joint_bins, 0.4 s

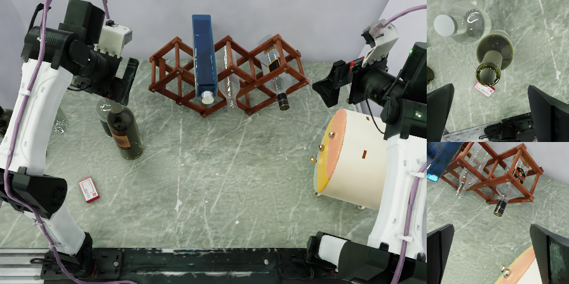R joints -16 69 89 -46 -41 -18, 324 -294 387, 84 44 -32, 46 -89 -1, 86. L joints -16 98 122 -84 0 6, 338 221 306, 48 -14 -87, -35 -93 -5, 86. Camera -180 -4 949, 51 -3 -86, -1 -100 3

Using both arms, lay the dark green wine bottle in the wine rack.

128 128 128 128 128 128 255 131 128 127 127 129 127 254
